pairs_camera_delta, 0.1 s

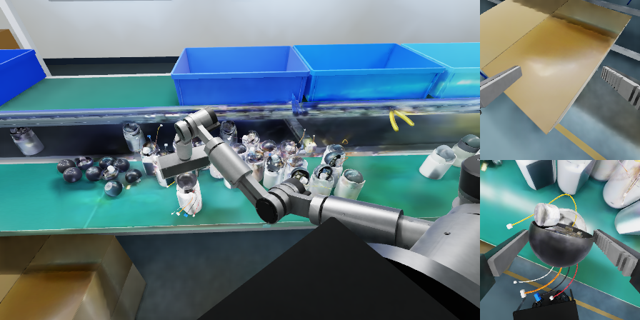R -194 63 832, -18 44 88, 91 -28 32, 72. L -617 528 621, -45 12 89, 82 -35 46, 92. Base. Head -35 41. Camera 760, 0 -76 -65

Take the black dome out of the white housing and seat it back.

R: position x=+0 y=+4 z=+3 rotation rx=+0.1 ry=+0.0 rz=+0.1 grip=-41 | L: position x=+0 y=+0 z=+0
